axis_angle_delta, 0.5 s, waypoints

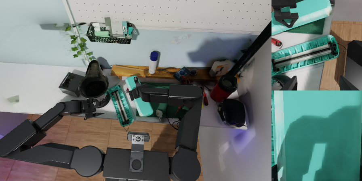R 481 13 123, 31 14 -94, 42 -91 0, 96. L 291 219 261, 29 -68 -67, -96 -20 -21, 51. Camera -86 2 1149, 50 3 -86, 6 -100 0

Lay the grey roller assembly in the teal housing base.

right position: 0.3 1.4 -1.6; rotation: -0.67 0.75 0.01 0.6; gripper: 8.4
left position: -0.8 0.5 1.4; rotation: -0.57 0.22 0.79 6.1; gripper: 5.2
